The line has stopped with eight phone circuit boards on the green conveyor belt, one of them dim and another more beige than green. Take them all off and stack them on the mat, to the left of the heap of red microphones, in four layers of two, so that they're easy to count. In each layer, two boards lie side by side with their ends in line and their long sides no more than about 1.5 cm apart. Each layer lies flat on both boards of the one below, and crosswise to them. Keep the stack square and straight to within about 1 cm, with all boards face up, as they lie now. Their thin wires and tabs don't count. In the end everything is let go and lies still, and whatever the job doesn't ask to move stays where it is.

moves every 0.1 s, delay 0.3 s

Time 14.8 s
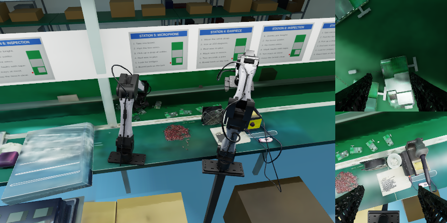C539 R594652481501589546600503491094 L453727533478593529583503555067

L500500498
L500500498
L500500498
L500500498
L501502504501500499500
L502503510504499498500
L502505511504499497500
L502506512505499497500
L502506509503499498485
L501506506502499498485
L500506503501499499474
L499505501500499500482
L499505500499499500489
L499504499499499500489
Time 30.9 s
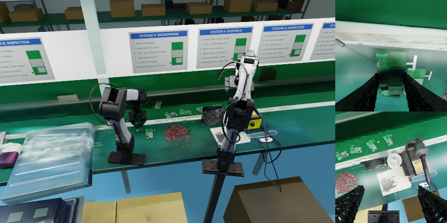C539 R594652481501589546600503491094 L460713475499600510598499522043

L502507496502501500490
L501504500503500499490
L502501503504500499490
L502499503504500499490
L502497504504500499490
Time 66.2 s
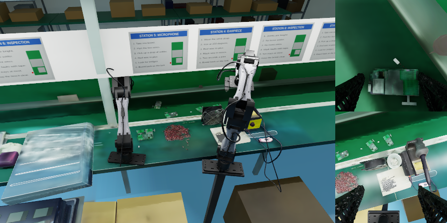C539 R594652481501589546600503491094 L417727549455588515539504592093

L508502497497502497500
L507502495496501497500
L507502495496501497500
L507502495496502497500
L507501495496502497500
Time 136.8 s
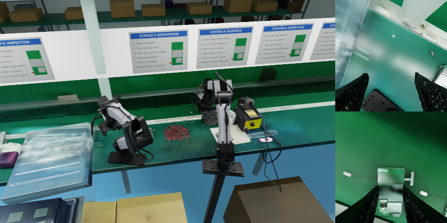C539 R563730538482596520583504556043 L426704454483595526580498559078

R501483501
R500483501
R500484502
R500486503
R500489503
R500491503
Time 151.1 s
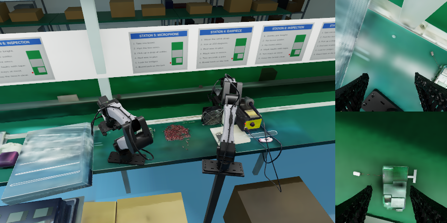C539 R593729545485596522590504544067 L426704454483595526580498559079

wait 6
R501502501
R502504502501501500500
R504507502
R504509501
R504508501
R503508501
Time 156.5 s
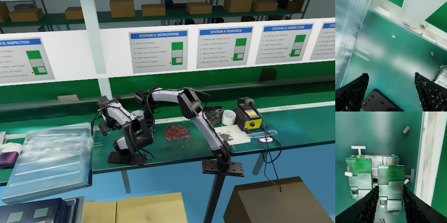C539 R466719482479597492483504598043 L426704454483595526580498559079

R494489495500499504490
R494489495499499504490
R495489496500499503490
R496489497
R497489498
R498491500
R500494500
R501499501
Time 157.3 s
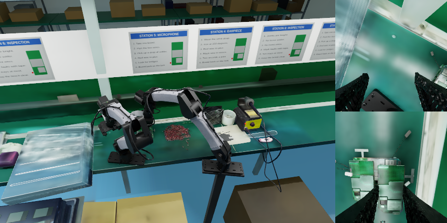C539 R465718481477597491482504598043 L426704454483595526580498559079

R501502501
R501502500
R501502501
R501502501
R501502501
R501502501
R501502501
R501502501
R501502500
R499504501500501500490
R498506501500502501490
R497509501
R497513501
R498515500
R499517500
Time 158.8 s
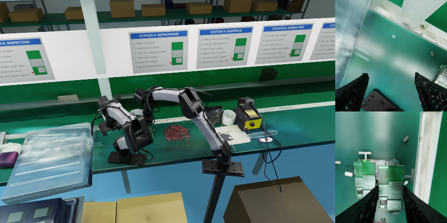C539 R464716481475597492481503598043 L426704454483595526580498559079

R500516499499502499490
R500513499
R499510499
R500510499
R500509499
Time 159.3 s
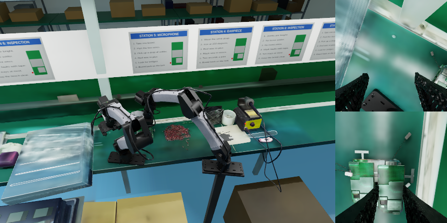C539 R464719480475597493481503598043 L426704454483595526580498559079

R500509499
R500509498
R500509499
R500508499
R499506499
R499506499
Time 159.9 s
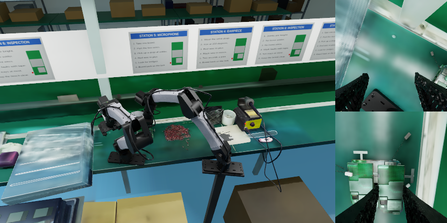C539 R464720481475597493482503598043 L426704454483595526580498559079

R500505498
R501505498
R501505499
R501505499
R501504500
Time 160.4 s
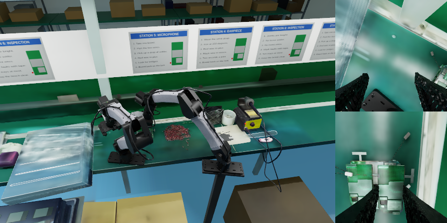C539 R464720481474596493483503599043 L426704454483595526580498559079

R501503500
hold
hold
hold
hold
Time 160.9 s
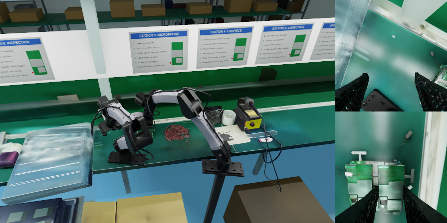C539 R464721480475597492483503599043 L426704454483595526580498559079

R500500500500500500514
R500501500500500500507
R500500500
hold
R500496500
R500492500
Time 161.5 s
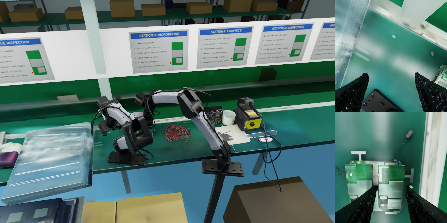C539 R464721480475597492483503599052 L426704454483595526580498559079

R502484499499500499500
R503476498
R503468498
R506465496
R510464494
R512461493
R515461491501500501525
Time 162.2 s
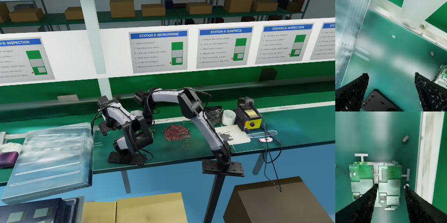C539 R464718481475596493483503599050 L426704454483595526580498559079

R516457491502500503525
R516458492503500504533
R514464493503500503520
R510474496502500502511
R507479498
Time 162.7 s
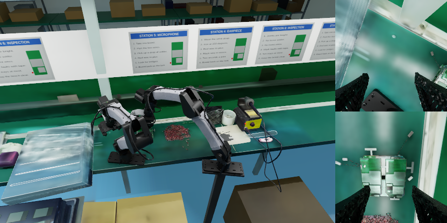C539 R467713478477597491483505598079 L426704454483595526580498559079

R506480499
R506480499
R505480499
R505480499
R505481499
R505485499
R504493499
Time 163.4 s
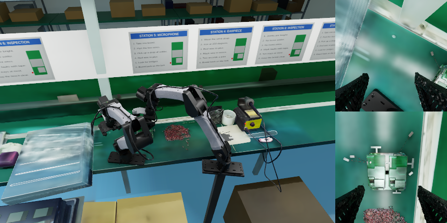C539 R469709477476597492483504598093 L426704454483595526580498559079

R503500500
R502504500
R501504500
R500504501
R500504501
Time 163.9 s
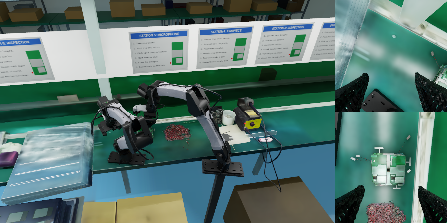C539 R470704476474596493483503599093 L426704454483595526580498559079

R500504501
R500504500
R500503500
R499503501
R499502501
R499502501
R499502501
R500502501
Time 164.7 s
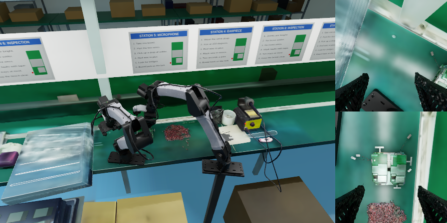C539 R470704476475596492483503599093 L426704454483595526580498559079

R500502501
R500502501
hold
hold
hold
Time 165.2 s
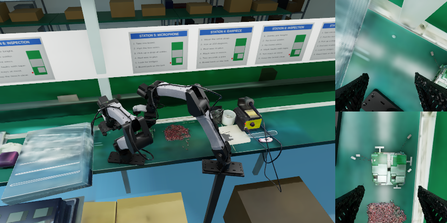C539 R470704476475596492483503598093 L426704454483595526580498559079

hold
hold
hold
hold
hold
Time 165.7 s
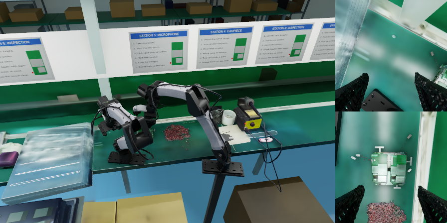C539 R470704476475596492483503598093 L426704454483595526580498559079

done
